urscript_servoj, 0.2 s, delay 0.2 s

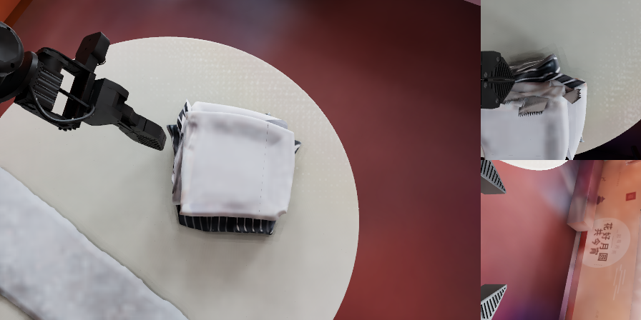R joints 5 -14 -21 -139 12 74 48, 478 -340 176, 77 21 -60, 26 -97 -1, 108. L joints -69 52 -62 -50 112 82 4, 505 302 105, 8 -55 -83, 11 -83 55, 0. Camera 200 32 957, 35 12 -93, 33 -94 0
servoj([0.0795, -0.2392, -0.3631, -2.4244, 0.2036, 1.2984, 0.8436]) # right
rq_move(0) # right
servoj([-1.2022, 0.9100, -1.0809, -0.8711, 1.9464, 1.4321, 0.0772]) # left
rq_move(255) # left

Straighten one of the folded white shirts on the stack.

servoj([-1.1520, 0.8695, -1.0940, -0.8652, 1.9062, 1.3670, 0.0346]) # left
